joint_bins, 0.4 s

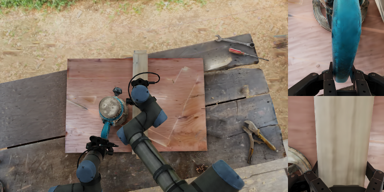R joints -52 -125 -87 -58 90 37, 613 13 50, 1 1 -100, 2 -100 -1, 84. L joints -81 -82 -148 -17 82 21, 405 198 78, 39 -9 -92, -24 -97 -1, 31. Camera 406 -6 1457, 17 0 -98, 1 -100 0

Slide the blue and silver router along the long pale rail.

128 128 129 127 128 126 199 129 131 126 127 127 126 59
